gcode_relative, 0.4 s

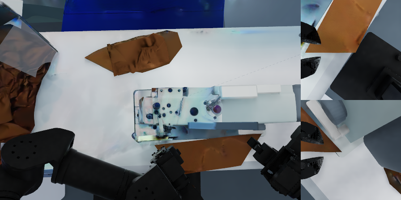R 261 -379 24, 24 -16 -96, -58 -81 0, 28. L 223 -49 26, 0 -1 -100, -57 82 -1, 27. Camera 321 20 862, 11 -3 -99, 0 -100 3

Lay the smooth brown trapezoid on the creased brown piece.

T1 G91 G1 X1.3 Y0.2 Z-6.5 A0.0 B0.0 C0.0 S28.4
T2 G91 G1 X0.1 Y0.0 Z-6.1 A0.0 B0.0 C0.0 S27.6
